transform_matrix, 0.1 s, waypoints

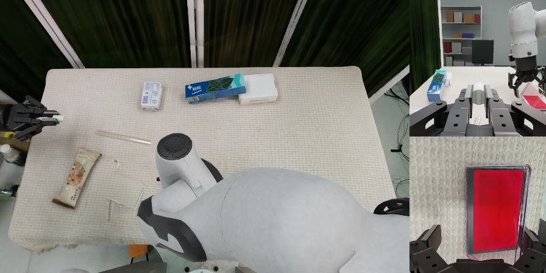R 282 65 46, -19 1 -98, -98 -6 19, 85. L 463 424 198, 6 -100 0, -100 -6 1, 13. Camera 172 -2 859, 37 2 -93, 6 -100 1
right matrix: 0.057 -0.979 -0.194 0.282 -0.998 -0.059 0.006 0.065 -0.018 0.194 -0.981 0.046; gripper: 0.085
left matrix: 0.006 -0.998 0.060 0.463 0.005 -0.060 -0.998 0.424 1.000 0.006 0.004 0.198; gripper: 0.013

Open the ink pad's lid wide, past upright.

right matrix: 0.050 -0.999 -0.012 0.284 -0.999 -0.050 -0.003 0.055 0.002 0.012 -1.000 0.058
left matrix: 0.008 -0.998 0.057 0.463 0.010 -0.057 -0.998 0.424 1.000 0.008 0.009 0.198; gripper: 0.004
